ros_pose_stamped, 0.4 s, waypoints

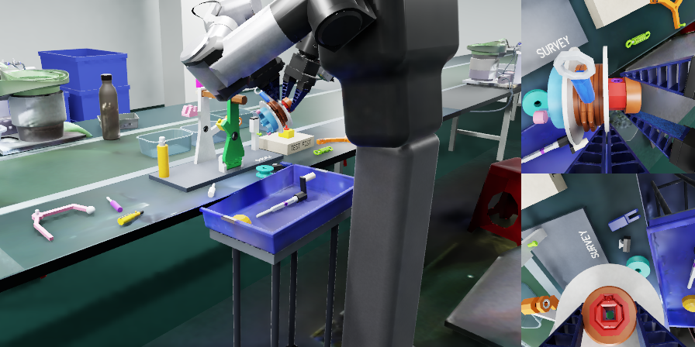R 334 -91 190, 24 18 -95, -93 32 -17, 46. L 334 -37 219, -1 -54 -84, -36 -78 51, 4. Camera -569 1004 473, 64 -69 -33, -73 -68 1
right_pose: {position: {x: 0.3342, y: -0.0913, z: 0.1901}, orientation: {x: -0.585, y: 0.797, z: 0.002, w: 0.150}}
right_gripper: {position: 0.0458}
left_pose: {position: {x: 0.3338, y: -0.0369, z: 0.2191}, orientation: {x: 0.943, y: -0.176, z: 0.044, w: 0.278}}
left_gripper: {position: 0.0039}

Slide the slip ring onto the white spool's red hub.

right_pose: {position: {x: 0.3347, y: -0.0908, z: 0.1896}, orientation: {x: -0.584, y: 0.798, z: 0.002, w: 0.150}}
right_gripper: {position: 0.0603}
left_pose: {position: {x: 0.3342, y: -0.0365, z: 0.2186}, orientation: {x: 0.944, y: -0.176, z: 0.044, w: 0.277}}
left_gripper: {position: 0.0000}
